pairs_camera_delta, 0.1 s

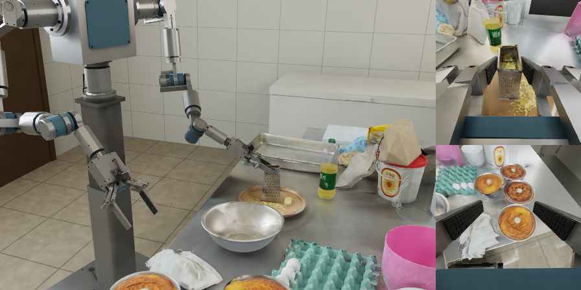R -199 207 1173, 60 78 -19, -59 27 -77, 93. L 227 105 1805, 84 53 8, -12 34 -93, 44. Base. Camera 862, 0 -94 -34

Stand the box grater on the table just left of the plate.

R: position x=+0 y=+0 z=+0 | L: position x=+0 y=+0 z=+0 rotation rx=-0.1 ry=+0.1 rz=+0.0 grip=-8 | base forward=+0 left=+0 turn_left=+0.0
